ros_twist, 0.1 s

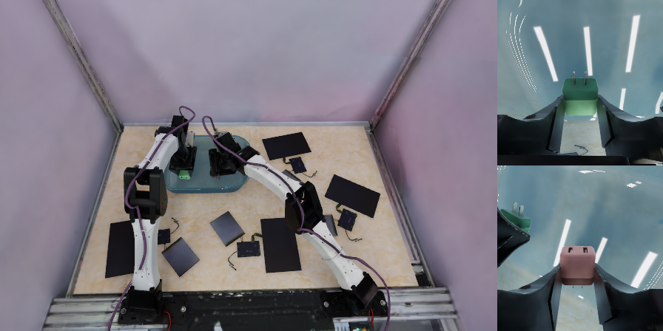R 478 131 41, 48 44 -76, 32 -89 -31, 41. L 484 257 28, 23 -2 -97, -9 -100 0, 41. Camera -127 43 949, 57 -3 -82, -3 -100 2

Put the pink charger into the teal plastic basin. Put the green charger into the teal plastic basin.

right_twist: {linear: {x: 0.000, y: 0.000, z: 0.000}, angular: {x: 0.00, y: 0.00, z: 0.00}}
right_gripper: {position: 0.019}
left_twist: {linear: {x: 0.000, y: 0.000, z: 0.000}, angular: {x: 0.00, y: 0.00, z: 0.00}}
left_gripper: {position: 0.019}
